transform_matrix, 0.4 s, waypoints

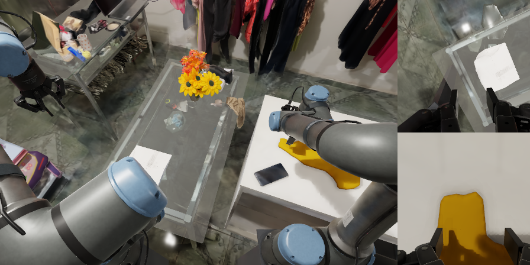R 490 -443 118, 0 0 -100, 85 -53 0, 70. L 357 457 504, -1 -1 -100, 76 -65 0, 36. Camera -95 -11 1031, 56 2 -83, 1 -100 -2
right matrix: 0.526 0.850 0.000 0.490 0.850 -0.526 0.001 -0.443 0.001 0.000 -1.000 0.118; gripper: 0.070
left matrix: 0.646 0.764 -0.006 0.357 0.764 -0.646 -0.007 0.457 -0.009 0.000 -1.000 0.504; gripper: 0.036

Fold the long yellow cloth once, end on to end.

right matrix: 0.535 0.845 0.001 0.496 0.845 -0.535 0.001 -0.439 0.001 0.000 -1.000 0.094
left matrix: 0.646 0.764 -0.005 0.357 0.763 -0.646 -0.007 0.457 -0.008 0.001 -1.000 0.504; gripper: 0.035
